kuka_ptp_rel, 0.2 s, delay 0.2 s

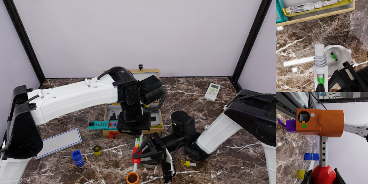R joints 51 117 43 62 -65 -99, 157 7 102, -40 91 -8, 0 9 100, 30. L joints -61 125 120 -77 -2 -54, 227 5 133, 9 -11 -99, -12 -99 10, 0. Camera -169 -1 663, 76 0 -65, 0 -100 -1

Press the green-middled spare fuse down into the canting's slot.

R: PTP_REL {A1 -0.06, A2 -0.14, A3 -0.07, A4 0.05, A5 0.10, A6 0.02}
R: GRIP(17.4)
L: PTP_REL {A1 -0.18, A2 -0.06, A3 -1.27, A4 1.25, A5 -0.02, A6 -0.18}
